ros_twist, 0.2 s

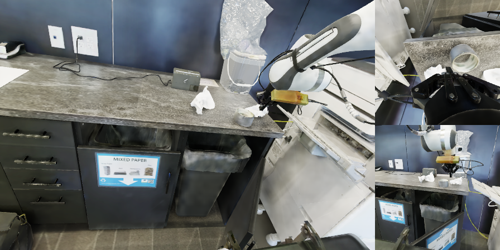R 710 -180 94, 38 -7 -92, 15 99 -2, 4. Camera 17 363 433, 81 -25 -53, -18 -97 19

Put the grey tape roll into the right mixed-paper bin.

twist: {linear: {x: -0.016, y: 0.019, z: 0.022}, angular: {x: 0.00, y: 0.00, z: 0.00}}
gripper: {position: 0.044}
